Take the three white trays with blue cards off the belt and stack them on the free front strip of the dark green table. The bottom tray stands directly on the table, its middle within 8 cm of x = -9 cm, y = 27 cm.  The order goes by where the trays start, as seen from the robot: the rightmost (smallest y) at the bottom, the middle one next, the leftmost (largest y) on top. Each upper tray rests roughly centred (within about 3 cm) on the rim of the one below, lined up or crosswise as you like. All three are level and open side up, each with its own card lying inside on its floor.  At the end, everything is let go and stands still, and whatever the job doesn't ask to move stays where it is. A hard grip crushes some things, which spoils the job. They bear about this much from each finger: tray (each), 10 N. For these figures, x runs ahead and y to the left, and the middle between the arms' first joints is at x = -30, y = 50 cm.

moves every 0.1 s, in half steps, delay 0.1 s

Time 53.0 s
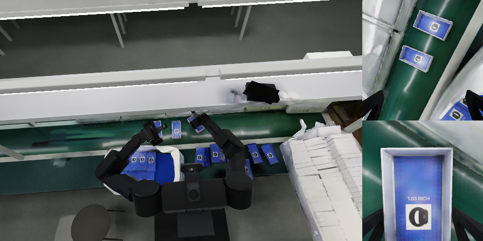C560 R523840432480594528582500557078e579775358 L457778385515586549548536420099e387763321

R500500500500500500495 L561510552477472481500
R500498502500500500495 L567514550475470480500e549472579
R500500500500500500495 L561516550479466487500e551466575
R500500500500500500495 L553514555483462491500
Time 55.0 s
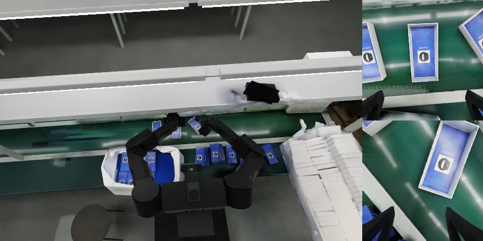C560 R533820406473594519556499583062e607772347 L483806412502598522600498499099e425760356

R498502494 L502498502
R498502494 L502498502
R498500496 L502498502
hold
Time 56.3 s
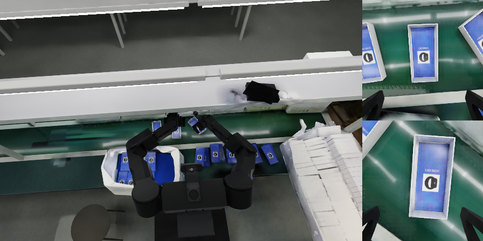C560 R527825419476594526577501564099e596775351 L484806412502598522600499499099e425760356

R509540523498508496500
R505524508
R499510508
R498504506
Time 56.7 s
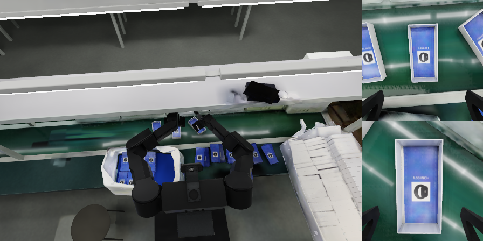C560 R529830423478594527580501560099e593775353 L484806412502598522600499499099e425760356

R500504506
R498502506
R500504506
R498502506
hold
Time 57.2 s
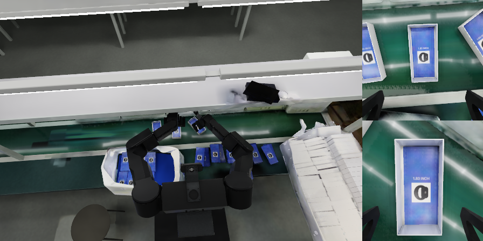C560 R528830423479594527580501560099e592775353 L484806412502598522600498499099e425760356

hold
hold
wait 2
R488504505
R479512511
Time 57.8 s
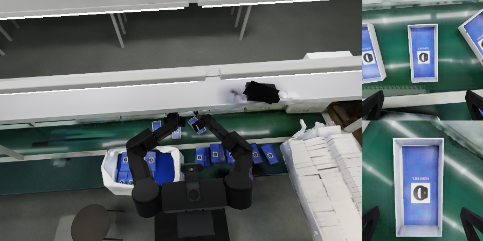C560 R528831423480594527580501560099e591775354 L484806412502598522600498499099e425760356

R473524510
R477534511
R491536509
R499536508
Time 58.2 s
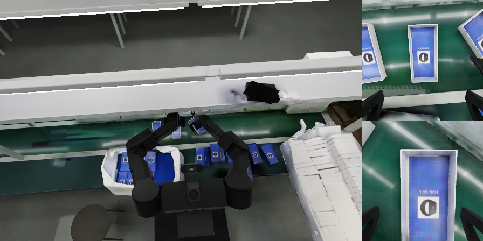C560 R523836425478594527580501560099e586776355 L484806412502598522600499499099e425760356

R509526513
R515518513
R513506511
R507498508
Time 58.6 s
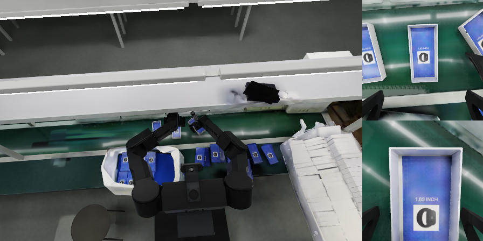C560 R523841426479594526580501560099e583776356 L484806412502598522600498499099e425760356

R502496504
hold
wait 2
R500498502500500500495
R500498502500500500495
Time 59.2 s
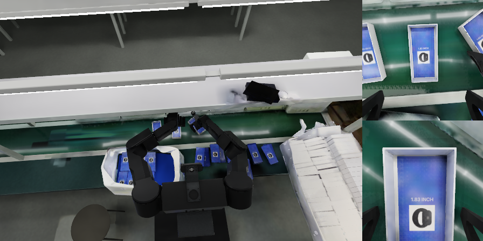C560 R524841427480594527580500560099e583776356 L484806412502597522600498499099e425760356

R498500500500500500495
R498500498500500500495
R498500498500500500495
R498502498500500500495
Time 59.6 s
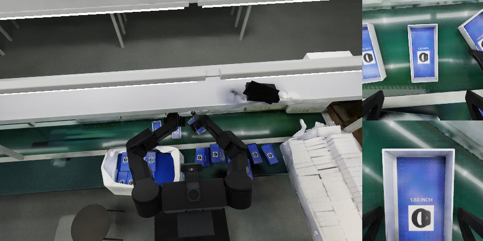C560 R525841428480594527580500560090e583776357 L484806412502597522600498499099e425760356

R498500498500500502495
R498500498500500502495
R500500498500500500495
R500502498500500500495
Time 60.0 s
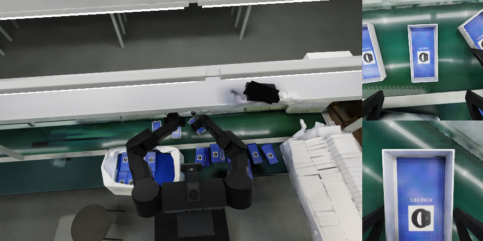C560 R525841428480594527580500560082e583776357 L484806412502597522600498499099e425760356

R498500498500500500495
R498500500500500500495
R498498500500498502495
R498500500500500500495
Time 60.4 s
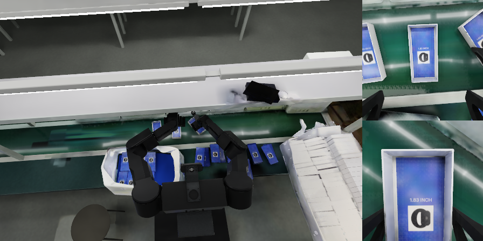C560 R525841428480594527580500560074e583776357 L484806412502597522600498499099e425760356

R502500500500500500495
R498500498500500500495
R500500500500500500495
R498498500500500502495
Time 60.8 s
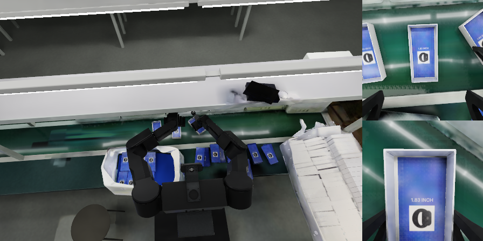C560 R525841428480594527580500560069e583776357 L484806412502597522600498499099e425760356

R500498502500500500495
R500500500500500500509
hold
hold
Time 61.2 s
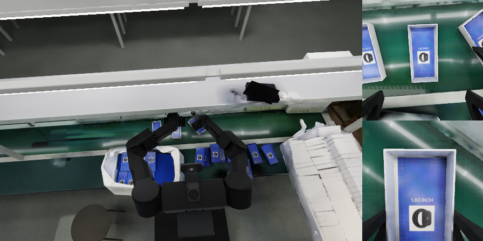C560 R524841428480594527580500560069e583776357 L484806412502597522600498499099e425760356

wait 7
L504516504498498500500
L505534508
L510570505494496502500
L510600499492494501500e532528498
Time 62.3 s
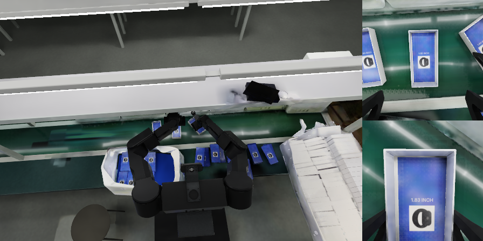C560 R524841428480594527580500560069e583776357 L484808415501597525600499501099e427761356

R500484502 L507614488490494501500e528534494
R500470500 L497602488492498505500
R502442496502496500500 L497576488494500502500
R502418496502494502500 L501560484492498499500
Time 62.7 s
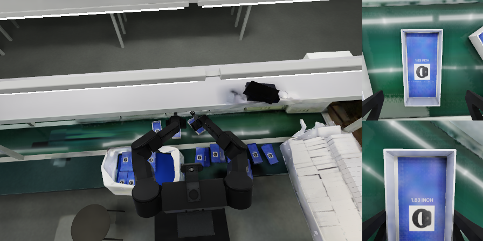C560 R523838426480595525579500561069e585775356 L485824416499597523600500503099e432766356

R524402473506486502500 L503532488
R536400444506476502500 L505518490
R544432405504462504500 L505514488
R543464385504456504500 L505514488
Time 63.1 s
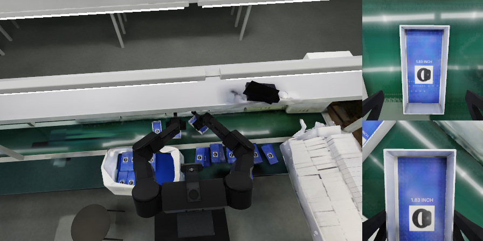C560 R527821418476594523570500571069e596772353 L485828416499598522600501504099e433768355

R547496367500456500500 L505514488
R547500365500454500500e594470440 L505514488e498496502
R546496371500454500500e588460445 L505512488e498494502
R552500369500454496500 L496504496
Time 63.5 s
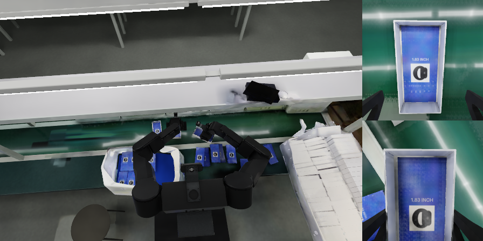C560 R535818394468594516544500590069e615768342 L486829415501598520600498504099e433768355

R542504380498456500500 L496498502
R537506388496454500500
R532504414498460498500
R531504430500462498500
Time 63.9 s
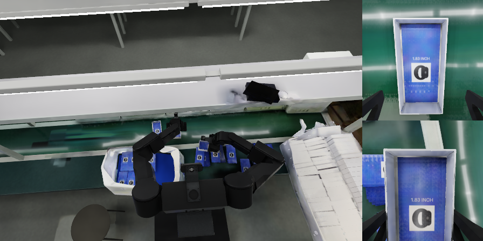C560 R542818372465593505512500599069e626762333 L486830415500598520600500503099e433768355

R523506449500472498500
R520508467498484496500
R513506483498494496500
R509506491
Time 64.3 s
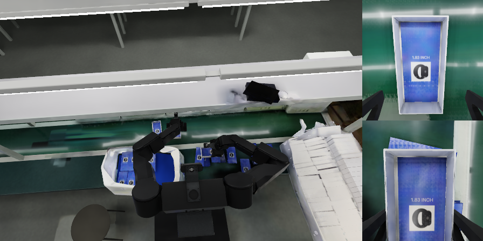C560 R545818364464593498494500600069e629759331 L486830414500598520600500503099e433768355

R508504495
R508504495 L500496502
R510506497
R508504497
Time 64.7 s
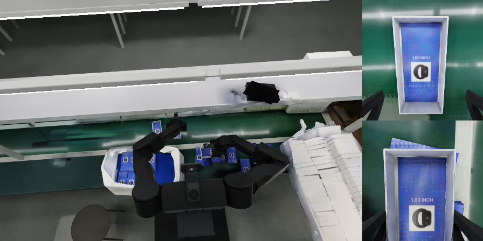C560 R545818363465593498494500600069e630759331 L486830414500598520600500503099e433768355

R508504497
R504504496
R502502498
hold
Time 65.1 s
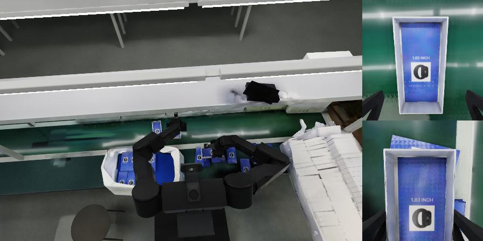C560 R546818363465594498494500600069e630758331 L486830414500598520600500503099e433768355

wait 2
R503500484 L499506512
R504500466 L497514522
R510502433 L490528525
R510500412 L503538520
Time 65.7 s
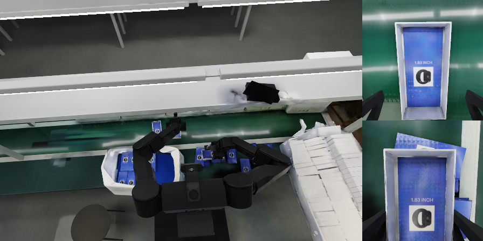C560 R547819359466594498495500600069e632758328 L484832417499598521600500503099e434768355

R511508396 L511540513
R507516396500498502500 L508542506
R506534410 L498538500
R503546426 L494538494494496500500
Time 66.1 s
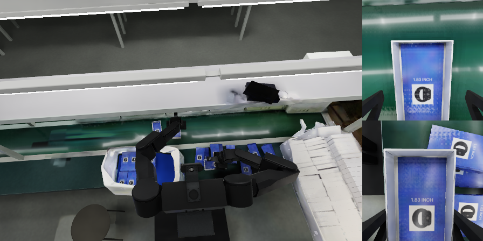C560 R550823341466594500496499600069e637757318 L485835422499597523600500503099e438768356

R501554458 L499530488
R502556476 L507520488
R502552496 L511516489
R504552506498506498500 L511516489
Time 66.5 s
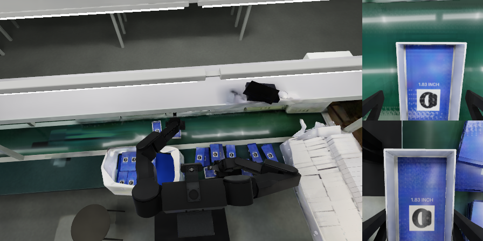C560 R551832332466594499494499600069e638760314 L483838422498598522600501504099e438769356

R498538506 L509516489
R500530504 L509516489
R500520504 L507514490
R500514506 L504506494
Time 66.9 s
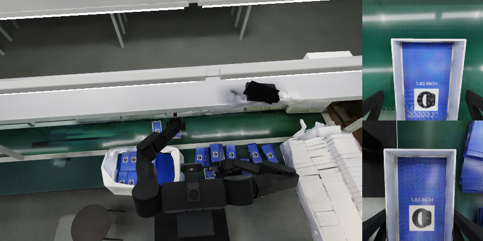C560 R551837333466594499495499600069e637762314 L484839421499598520600500504099e439770356

R498510504
R498508504
R498508504
R498508504
R500506504
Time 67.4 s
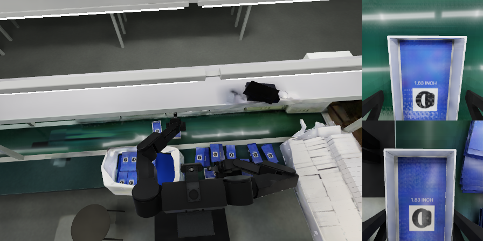C560 R551838333466594499496500600069e636763314 L484840421499598520600500504099e439770356

R502504502
hold
hold
hold
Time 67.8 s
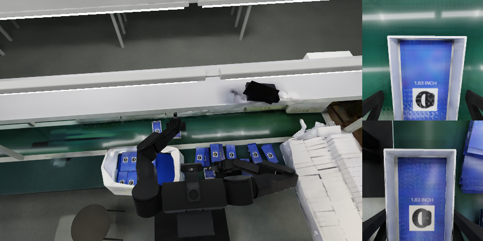C560 R551839333466594499496500600069e636763314 L484840421499598520600500504099e439770355

hold
R500500500500500500517 L500500500502500500495
R500500500500500500517 L500500500502500500495
R500498500500500500510 L500502500500500500495
L500500500500500500495
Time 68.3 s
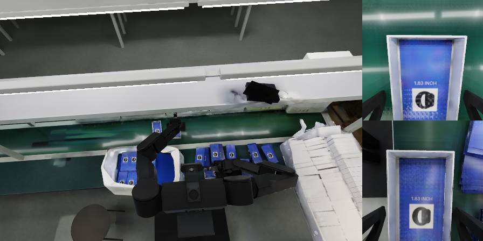C560 R551839333466594499496500600084e636763314 L484840420499598520600500504094e439770355

R500488504 L498498502500500500495
R498476506 L500498502500500500495
R497452510 L498500502500500500495
R493428514 L498498502500500500495
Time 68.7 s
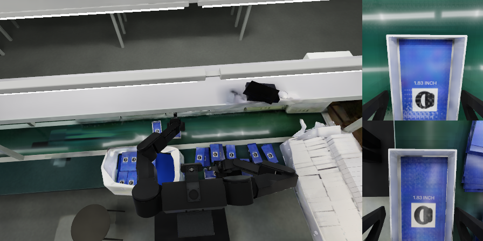C560 R551838332467594497497502600085e636762314 L484840420499598520600500504086e439770355

R495402518506498506500 L498498502500500500495
R499390518506500506500 L500498502500500500495
R527384520507502512500 L498498502500500500495
R551384523509502521500 L500498502502500500495
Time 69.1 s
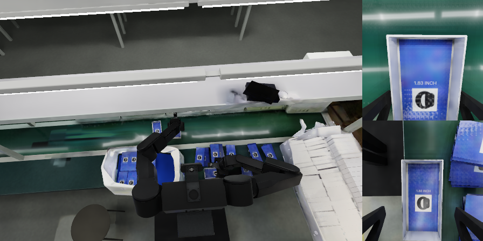C560 R551822333463593495497504600085e640753313 L484840420499598520600500504079e439770355

R608414531509508519500 L500498502502500500495
R630440536509510523500 L500500500500500500495
R656478542505516516500 L498500500500500500495
R662498540501518516500 L498500500500500500495
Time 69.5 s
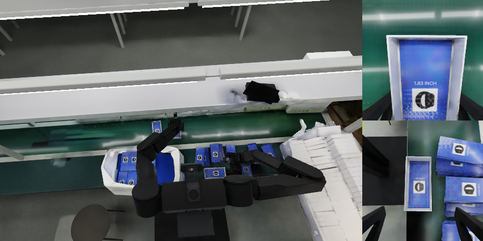C560 R567806336443582499498500600085e648728301 L484840420499598520600500504071e439770355

R648504536501516516500 L498482500500500500495
R634504535501516516500 L498466500500500500495
R609504525501514518500 L502434500502502500495
R595508518499516518500 L498404506504502500509
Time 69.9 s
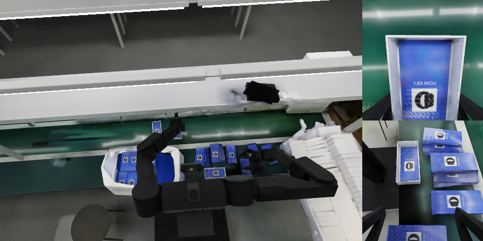C560 R592805342429570504505499600085e648716295 L487837418501598518600499504069e439769356

R570506508497512510500 L514398495508510503500
R552506507500508504500 L538410472508520503500
R526498504 L570448442504540500500
R516502501 L578472433504550502500
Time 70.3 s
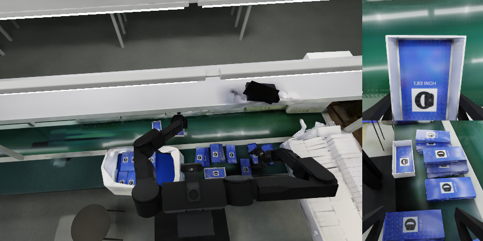C560 R602806344423563508511500599085e648715295 L494820414503598519600498495069e436763358

R506500500 L571490430502552502500
R504498498 L574494433502554502500
R504498498 L577494429502554502500e519476515
R504498498 L579496427504556502500e527472518
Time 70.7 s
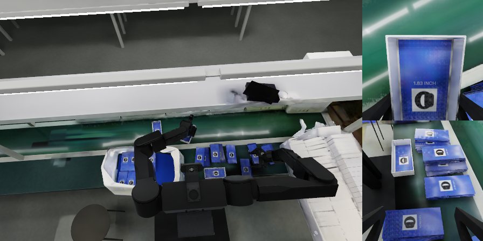C560 R603806344423563509511500599085e648715295 L508819400509598517592498460069e437762359

R504498498 L591488424504560500500
R504498498 L593490422502558500500
L587494421502556500500
L583494425504554500500
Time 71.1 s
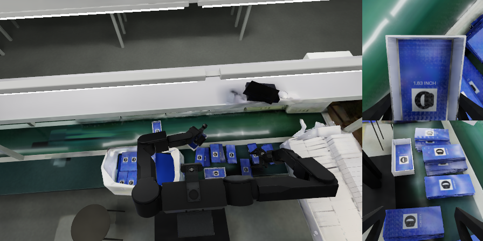C560 R604806344423563509511500599085e648715295 L523819387515598513572498431069e442760361

L581494425504554500500
L583494425502556500500e567470516
L570494436502554502500e563464516
L555494451504550504500
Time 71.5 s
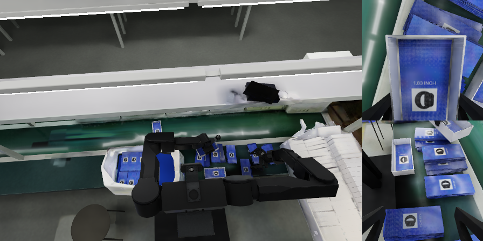C560 R604806344423564509511500599085e648715295 L542818369521598505535497406069e454757363

L534500474504532502500
L519504487504520502500
L506502498502510502500
L502500506
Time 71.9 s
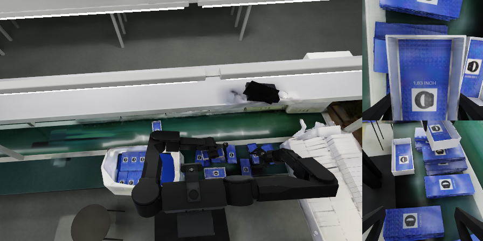C560 R604806344423564509511500599085e648715295 L549818362522598501513498401069e461754365

L500500506
L500498506
L500498504
L500498504
hold
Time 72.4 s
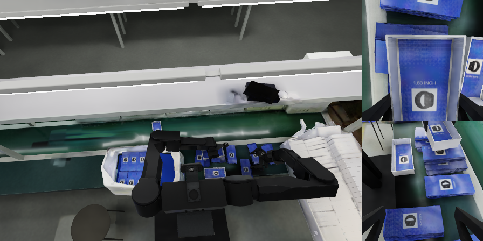C560 R604806344423564509511500599085e648715295 L549818362521598502513499401069e462754365

hold
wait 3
L501500486
L504500470
L510502439
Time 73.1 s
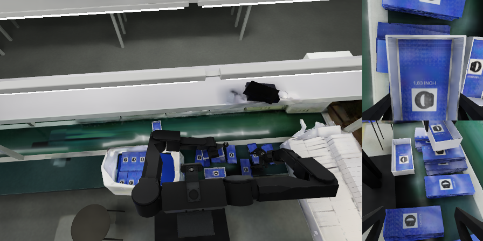C560 R604806344423564509511500599085e648715295 L548818363521598503514500401069e462754365

L516502409
L517510387496506498500
L516516381496506498500
L513526395496508498500
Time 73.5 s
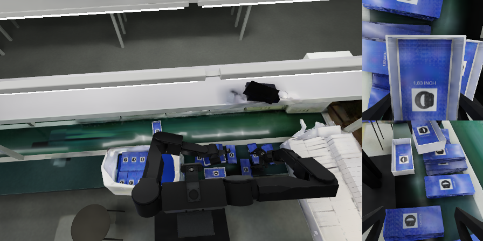C560 R604806344423564509511500599085e648715295 L550818350520598505516502401069e466757363

L512530409496508498500
L506542438
L505548456
L501548478
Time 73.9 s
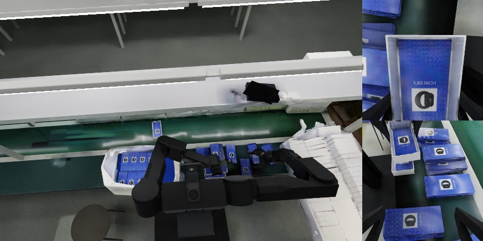C560 R604806344423564509511500599085e648715295 L552824336520598503512501401069e471763360

L501544488
L500532494
L499524492
L501514492
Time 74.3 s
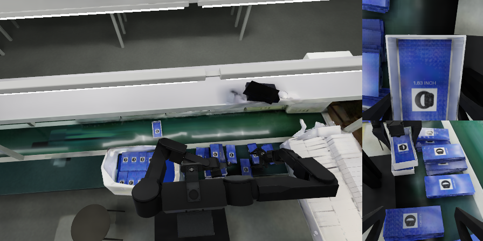C560 R604806344423564509511500599085e648715295 L552830335520598503513500401069e471767359

L501510490
L501508492
L501508490
L501506490
